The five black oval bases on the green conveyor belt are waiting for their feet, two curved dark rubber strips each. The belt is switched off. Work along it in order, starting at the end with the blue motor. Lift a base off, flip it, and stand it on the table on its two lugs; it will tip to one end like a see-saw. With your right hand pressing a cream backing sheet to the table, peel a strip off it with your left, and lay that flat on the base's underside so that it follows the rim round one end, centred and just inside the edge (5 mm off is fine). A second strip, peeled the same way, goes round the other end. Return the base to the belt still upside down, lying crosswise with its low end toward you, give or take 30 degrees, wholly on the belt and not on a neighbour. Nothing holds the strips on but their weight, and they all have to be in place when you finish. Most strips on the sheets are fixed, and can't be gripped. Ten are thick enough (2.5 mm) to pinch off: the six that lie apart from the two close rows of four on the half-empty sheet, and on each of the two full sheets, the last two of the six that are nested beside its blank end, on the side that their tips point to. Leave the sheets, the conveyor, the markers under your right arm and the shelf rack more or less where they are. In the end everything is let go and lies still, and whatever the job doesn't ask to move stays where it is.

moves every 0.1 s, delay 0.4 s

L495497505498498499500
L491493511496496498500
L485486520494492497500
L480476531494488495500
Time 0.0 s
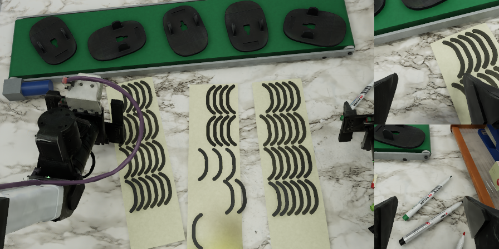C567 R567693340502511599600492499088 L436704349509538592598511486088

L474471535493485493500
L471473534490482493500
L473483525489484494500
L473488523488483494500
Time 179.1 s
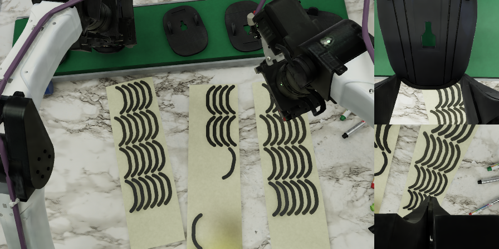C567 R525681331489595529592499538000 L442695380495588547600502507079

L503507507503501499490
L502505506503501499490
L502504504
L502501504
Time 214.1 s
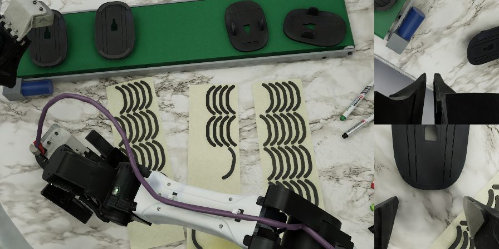C567 R433708310446573543561498579087 L403677350519597516567499426012

R501503500
R501503500
R501503500
R501503500
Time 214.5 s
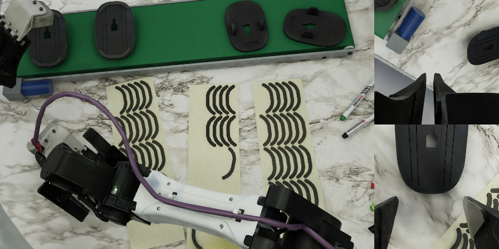C567 R432706310445571544561499579087 L403677350519597516567499426012

R501503500
R501503500
R501503500
R502493499500500500460 L507502498499499500506
R503484498500500500460 L514503497499498500506
R507470495500498499460 L521505494499496500505
R512456493501497498460 L525504493499495500500
R512456494502497498460 L518501495500495501500
R521459488505491496470 L517501495501493501500
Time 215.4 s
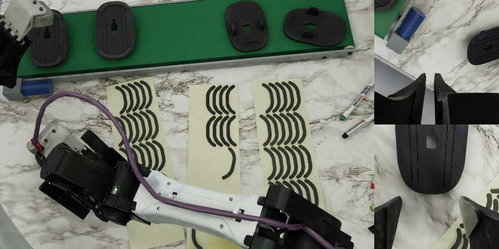C567 R431706311445571544561499579063 L403677350519597516568499426015

R531470483509486491493 L519504494500492502500
R532488483507486489500 L515505493499493502500
R535500479509483487500 L522505493499492503500
R536507477510480486500 L528507493500491503500
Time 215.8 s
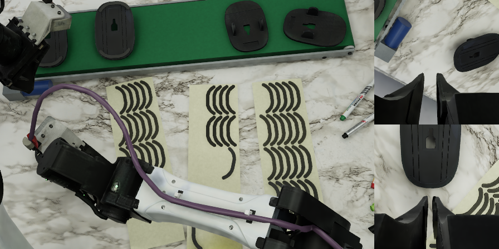C567 R433697310444570544561499579004 L411678348520597515568497427018

R531514479508483487500 L521507493499492503500
R529508478509481488500 L525506492500491503500
R527503479511479491500 L526506494500489504500
R524504481509482492500 L518507493500490504500
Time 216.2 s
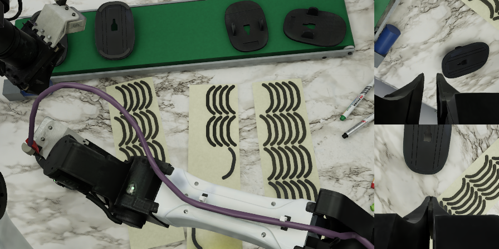C567 R441689307443570544552489585000 L418679346520597515571496430018

R527504479510480491500 L524506493500490504500
R526503480511478492500 L527507493501489504500
R524508481508481492500 L520506494500489504500
R528509479509480490500 L525507493500489504500
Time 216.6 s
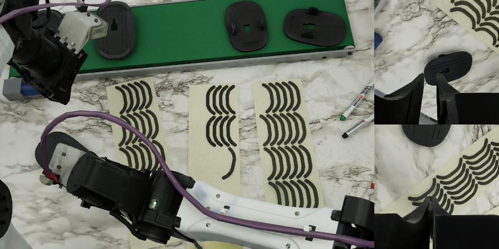C567 R452691302446573542537476590000 L428681343519597515574496433018

R527507479510478491500 L528507494501488504500
R525509480508481492500 L520508495501489504500
R529510478509479491500 L524508493501489504500
R528508479510478491500 L527507494501488503500
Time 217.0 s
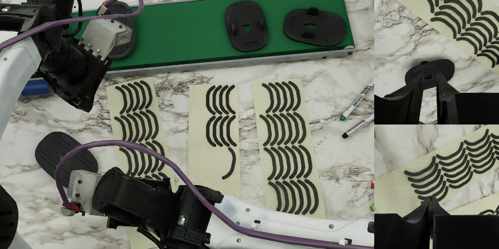C567 R460691298445573540522466591000 L439683339518597515577496437018

R525511481508481492500 L520506496501489503500
R528511479509479490500 L525507495501489503500
R529510478510478491500 L528509494501488504500
R526513480508481491500 L521509495501489504500
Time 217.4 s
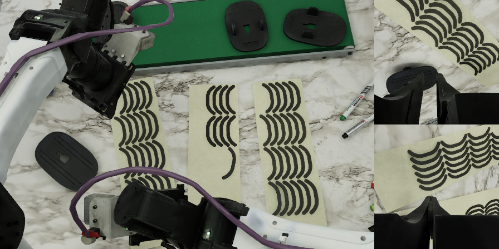C567 R468691294444573539505457590000 L448685336516598515581496442018

R530513478509479490500 L525510494501489504500
R530512479510478490500 L528512494501488504500
R527516480508481490500 L520512497501489504500
R531517478508479490500 L525514496500489505500
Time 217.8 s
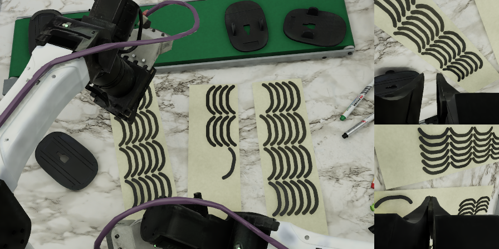C567 R476691290443573537488448585000 L458686333515598516585496447018

R531518478509478490500 L528517496499488505500
R529521480507481490500 L521517499499489505500
R530525479508479490500 L527517499500489505500
R529529479509478490500 L532514501501488504500
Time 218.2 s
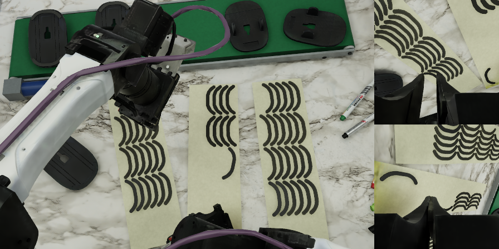C567 R484691285441573535473441576000 L468686330514597517587496451018

R527531481507481490500 L526510505503489504500
R521539483505485491500 L530513503503489504500
R510543488503488494500 L531516501502489504500
R507541490501491495500 L525514504502490504500
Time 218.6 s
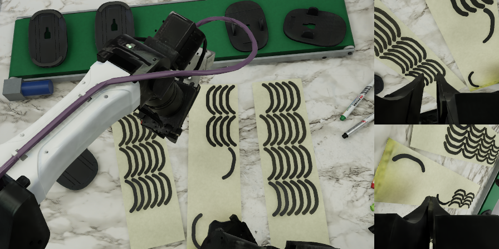C567 R492693281440573533459437565000 L476689325512598515590496457018

R507543491500493494500 L529517504502489504500
R503538492499494496500 L531519502503489504500
R502531492498495497500 L524516504503490504500
R503529492498496496500 L526520502503490504500
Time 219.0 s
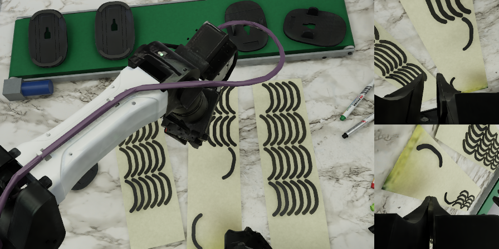C567 R498700279440574531449435556000 L487691323510598516593496462018

R503524493498496496500 L526521503503490504500
R504522494498496496500 L521518506504491503500
R508523492497496495500 L516524508504492503500
R511524490497496494500 L509526509504493503500
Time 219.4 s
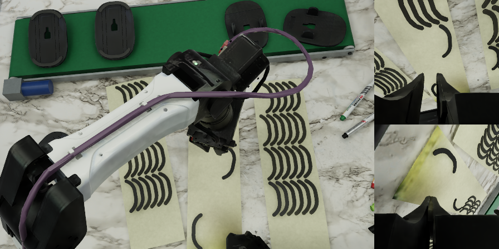C567 R498706278440574531447435554000 L496694320509598515594496467018

R512524490497496493500 L506526510505494503500
R513525490497496493500 L502530509504495504500
R513525490497496493500 L499531507503496505500
R513525490497496493500 L498530506503497505500
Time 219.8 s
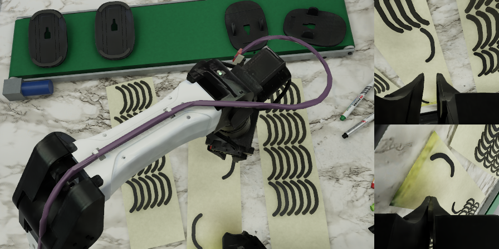C567 R496707279438572531449433554000 L503697318509598516596496472018

R513525490497496493500 L498528506503497505500
R513524490497496493500 L497526506503497505500
R513525489497496493500 L496525507503497505500
R514525489497496493500 L495526507502497505500
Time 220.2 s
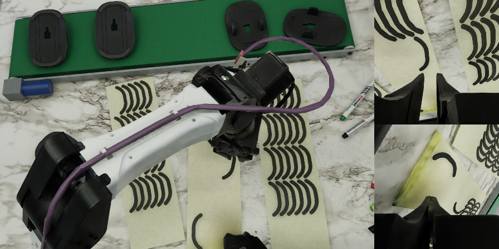C567 R497708278438572531449433554000 L505701319510598518597494475018

R513524489497496493500 L494527506502498506500
R512523490497496493500 L494524506502498506500
R511522490497496493500 L494521505502498506500
R511522490497496493500 L493518505502498506500
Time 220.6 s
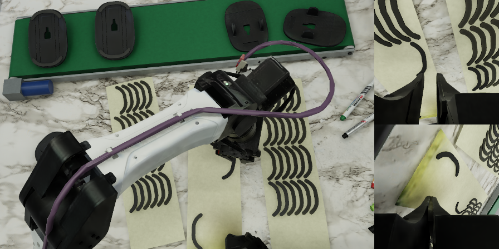C567 R498708278438572531449433554000 L506704319511598519597494475018

R511522490497496493500 L493517505502498506500
R511520491498497493500 L492517504502498506500
R507512494498498496500 L492517504502498506500
R506509495498499497500 L493516503501498506500
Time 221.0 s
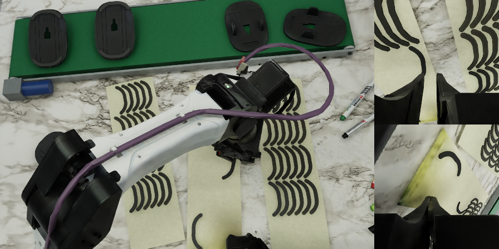C567 R498709278438572531449433554000 L506706320511597519597494475018

R506509496498499496500 L495511502501498504500
R506508496498499496500 L498504502
R506508496498499496500 L500498501
R506508496498499496500 L501496501
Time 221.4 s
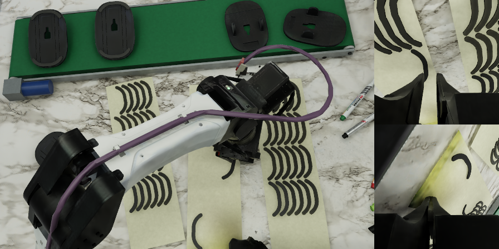C567 R499712277439574529446435553000 L505708320509598520597496476018

R506508496498499496500 L501497500
R506508496498499496500 L501497500
R506508496498499496500 L501497500
R506508496498499497500 L501497500
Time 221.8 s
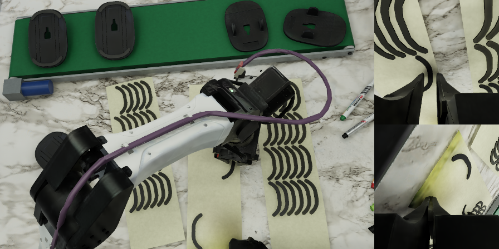C567 R499712277439574529446435553000 L504711321505598521597500477018

R506508496498500497500 L501497500
R506508496498500497500 L501497500
R506508496498500496500 L501497500
R506508496497500496500 L501497500
R506508496497500496500 L501497499
R506508496497500496500 L500498498
R506508496497500496500 L500499497499500500500
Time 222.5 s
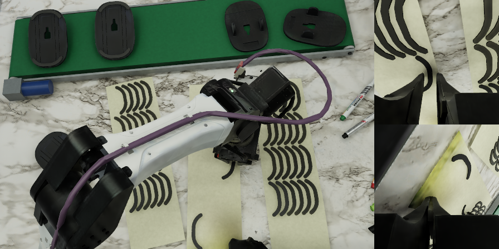C567 R499712277439574529446434552000 L504711321505598521597500477018

R506508496497500496500 L500500497
R506508496497500496500 L499501496
R506508496497500496500 L499503495498499501500
R506508496497500496500 L498505495
R506508496497500496500 L498506495
R506508496497500496500 L497508496497499502500
R506508496497500496500 L497510496497500502500
R506508496497500496500 L497510496497500502500
R506508496497500496500 L497512496497500503500
R506508496497500496500 L497512496497500503500
